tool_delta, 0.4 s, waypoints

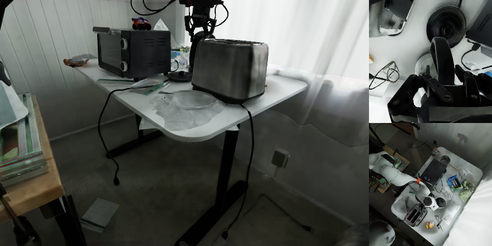R 66 70 907, -3 99 17, -92 -9 39, 59. Camera 236, 1 49 87, 100 -2 0

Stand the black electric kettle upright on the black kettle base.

R501507516498496501501
